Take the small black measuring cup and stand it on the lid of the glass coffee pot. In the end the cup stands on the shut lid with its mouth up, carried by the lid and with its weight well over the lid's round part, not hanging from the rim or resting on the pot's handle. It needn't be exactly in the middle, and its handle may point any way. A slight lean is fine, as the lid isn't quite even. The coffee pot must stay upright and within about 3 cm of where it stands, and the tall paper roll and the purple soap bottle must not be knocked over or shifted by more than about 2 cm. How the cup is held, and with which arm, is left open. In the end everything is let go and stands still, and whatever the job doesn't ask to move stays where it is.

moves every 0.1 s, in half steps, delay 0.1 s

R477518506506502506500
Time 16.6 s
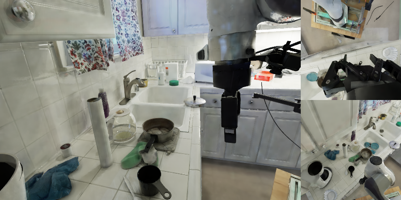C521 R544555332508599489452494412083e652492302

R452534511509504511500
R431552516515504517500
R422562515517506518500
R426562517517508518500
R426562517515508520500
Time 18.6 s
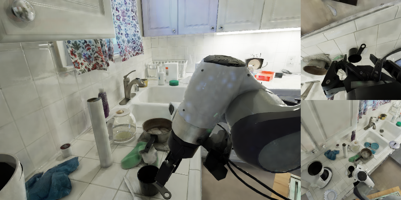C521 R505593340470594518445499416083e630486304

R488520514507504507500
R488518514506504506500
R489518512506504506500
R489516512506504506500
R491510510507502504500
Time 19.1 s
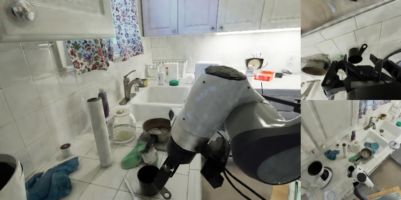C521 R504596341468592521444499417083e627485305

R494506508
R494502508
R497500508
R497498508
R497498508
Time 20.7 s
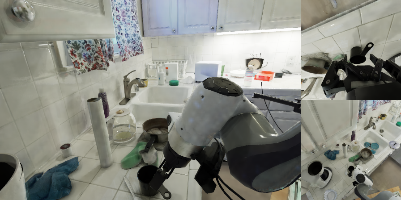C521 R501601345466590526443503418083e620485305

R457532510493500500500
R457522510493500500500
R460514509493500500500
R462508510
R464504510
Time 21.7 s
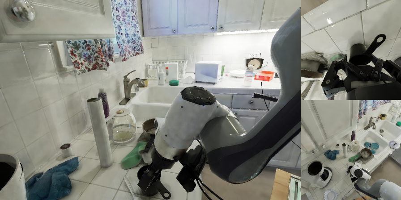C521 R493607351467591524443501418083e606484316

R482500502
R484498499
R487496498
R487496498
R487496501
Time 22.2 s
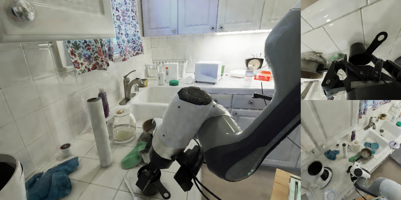C521 R491608351466591524443501418083e605484319

R490498501
R494500501
hold
hold
hold
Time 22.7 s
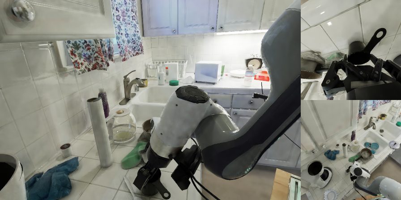C521 R490607351466591522443499418083e604484320

hold
hold
hold
hold
hold
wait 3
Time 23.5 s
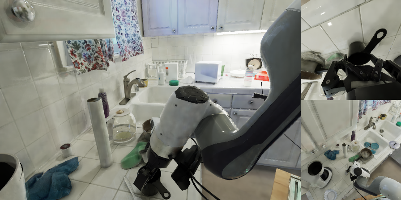C521 R490608351466592522443499418083e604484320

R500498500503500499460
R500498500503500499460
R500498500502500501460
R502498501500500500460
R501498503500502500460
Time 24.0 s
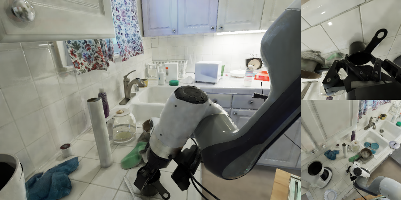C521 R490608351467591523444500417076e604484320

R501498503500502500460
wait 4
R501468503500500500490
R498436506501498503490
R493392514502494504490
R490362518504490505490
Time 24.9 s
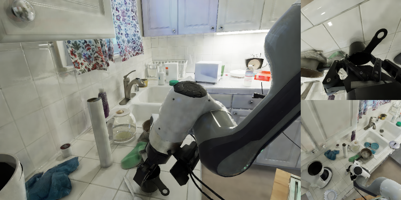C521 R490603353467592523442499418076e607484318

R486348532507488504490
R483348539504486505490
R477364559504486505490
R471378572501486503490
R460402591501486503490
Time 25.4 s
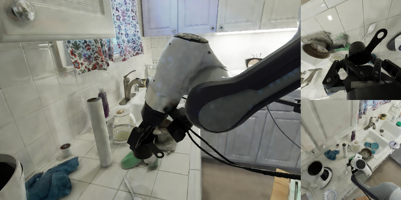C521 R486575361462589525446501416076e617484310

R452420603498486503490
R448448602496486502490
R446470598494486501490
R445486596496488499490
R455498571496490499490
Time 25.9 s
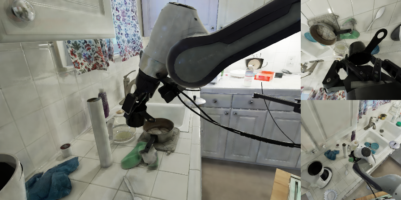C521 R480559379458587525450501414076e615483316

R455504574498490499490
R455504578500490500490
R453504591500488500490
R460506577500490500490
R459512583501490498490
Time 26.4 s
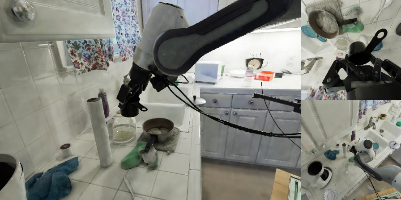C521 R474556391456587523452499412076e608483326

R456516586501490498490
R452516596503490499490
R461518580501490498490
R459522583501490498490
R456524586502490501490
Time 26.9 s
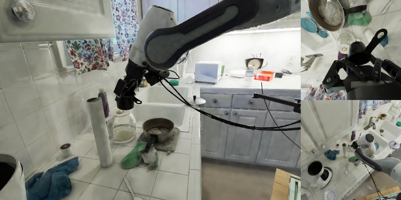C521 R468555404454586523455499411076e602485335

R455524592502490501490
R461524580503490499490
R461526575503492499490
R465526566501492498490
R468526558501492498490
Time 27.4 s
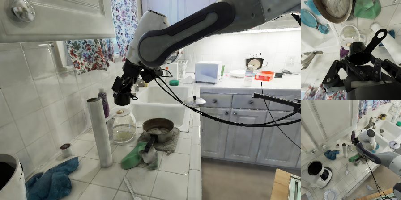C521 R463555417452585522457499410076e597488344

R473526554502492497490
R478526548502494497490
R479526541502494497490
R483526537502494497490
R484528535502494497490
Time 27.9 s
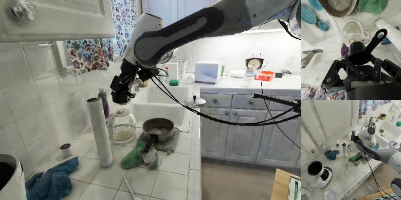C521 R459556423451584522458499409076e593491350

R485528533502494497490
R487528534502494497490
R488528528502494497490
R492528523502494497490
R493526517502494497490
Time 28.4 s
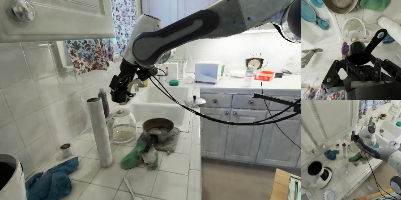C521 R458556427450584522458499409076e591492352

R494526516501494496490
R495526514501496496490
R495526514502496497490
R495524514
R496518509
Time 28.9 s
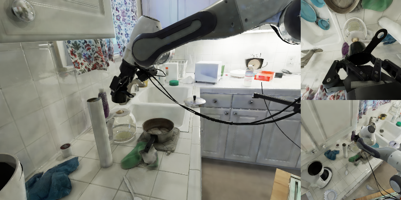C521 R458558428451585521459499409076e591493354

R495506504
R494498501
R495494497
R497494498
hold
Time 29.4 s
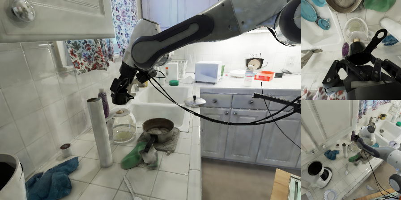C521 R457560429452585521460500408076e590494355

hold
hold
hold
hold
R502502497
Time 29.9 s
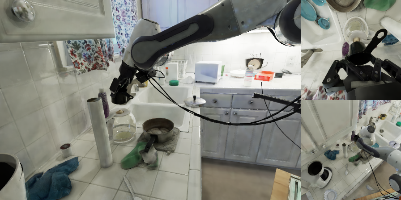C521 R457559429451585521460500408076e590494355

R502502497
R506520494
R511534495
R513544495
R513544495
R512536493
R508524496
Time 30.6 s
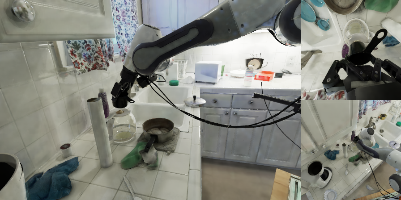C521 R458564429451585521460500408076e590494355

R507520497
R506518499
R506520499
R504520498
R503518499
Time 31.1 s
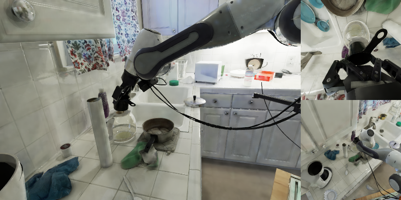C521 R458568428451585522460500408076e590494355

R501518498
R500514500
R500510500
R500508500
R500506500
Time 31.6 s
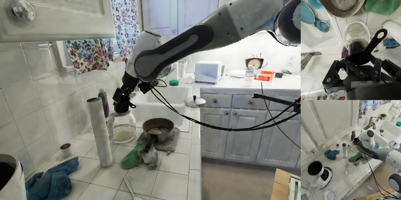C521 R459570428451585521460500408076e590494355

R500506500
R500506500
R500504500
hold
hold
R500500500500498500514
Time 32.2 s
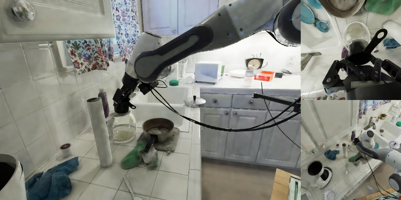C521 R459570428451585521460500408076e589494355

R500500500500498500506
R500500500500500500506
hold
hold
hold
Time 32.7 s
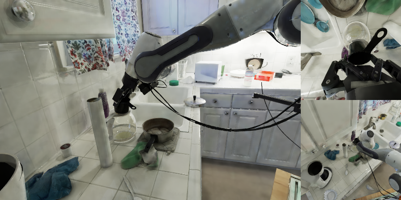C521 R459570428451585521460500408083e590494355

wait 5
R516482494
R532466485
R558438474
R586414462
R603404451
R614404442497498493500
R590434449497498493500
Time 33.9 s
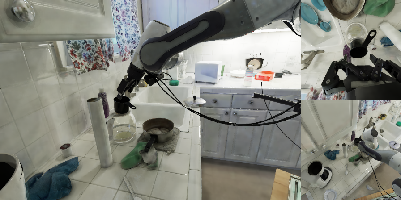C521 R466558426449583523459500409083e596489348

R563466460497498493500
R537494470497496493500
R522510478496496495500
R516510484495496497500
R512506486495496497500
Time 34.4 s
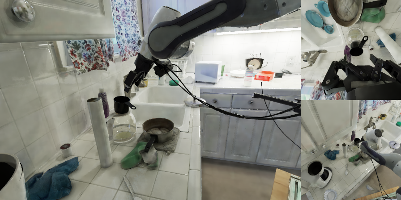C521 R474552422451584523459501409083e602485339

R509498490
R508494491
R504494493
R502496497
hold
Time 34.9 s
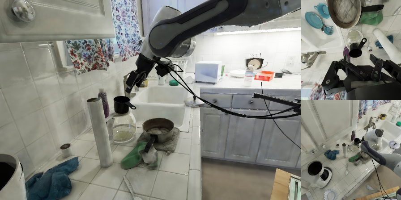C521 R476552421451585521461500408083e603485338

hold
hold
hold
hold
hold
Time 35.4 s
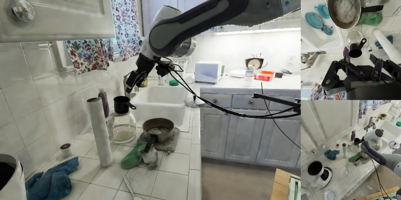C521 R476552421452585521461500408083e603485338

hold
hold
hold
hold
hold
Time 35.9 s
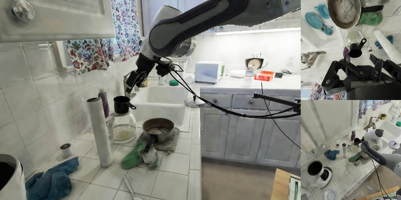C521 R476552421452585521461500408083e603485338

hold
hold
hold
hold
hold
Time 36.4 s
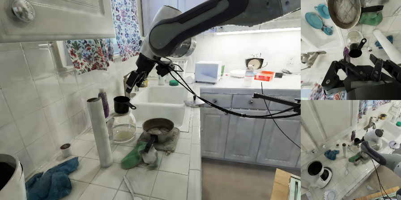C521 R476552421452585521461500408083e603485338

done
